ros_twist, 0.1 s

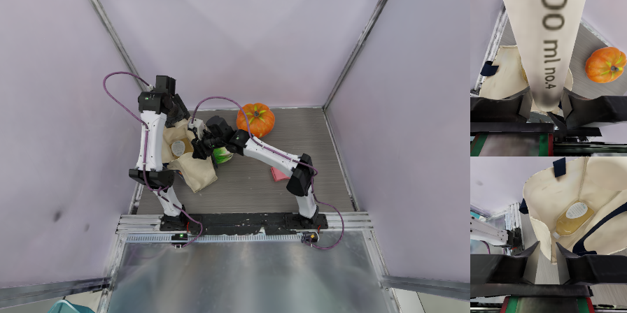R 253 203 261, 12 88 -45, 95 -24 -20, 35. L 380 275 328, 57 14 -81, 46 -87 17, 59. Camera -170 16 951, 50 2 -87, -1 -100 -3

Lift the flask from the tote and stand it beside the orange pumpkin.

right_twist: {linear: {x: 0.007, y: -0.108, z: 0.061}, angular: {x: -0.10, y: 0.05, z: -0.25}}
right_gripper: {position: 0.040}
left_twist: {linear: {x: 0.001, y: -0.025, z: 0.001}, angular: {x: 0.00, y: -0.06, z: -0.08}}
left_gripper: {position: 0.049}
